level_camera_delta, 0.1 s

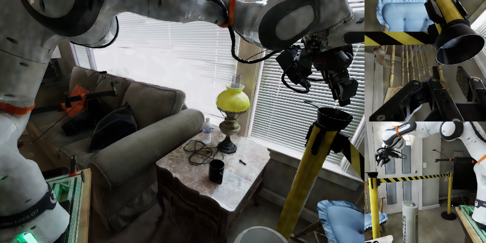R 422 162 451, 56 83 8, 17 -20 96, 30. Camera 733, 0 45 89, 100 1 0

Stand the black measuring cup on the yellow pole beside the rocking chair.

done
